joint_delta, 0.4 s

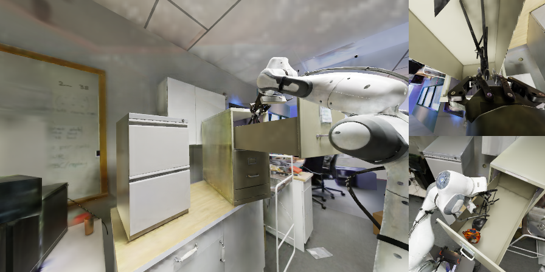R joints -9 -5 -13 -62 -8 102 6, 529 -266 675, 62 -35 -70, 50 87 0, 32. Camera 49 521 540, 81 -59 2, -59 -81 -3

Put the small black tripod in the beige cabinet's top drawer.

R496504501504502500498468
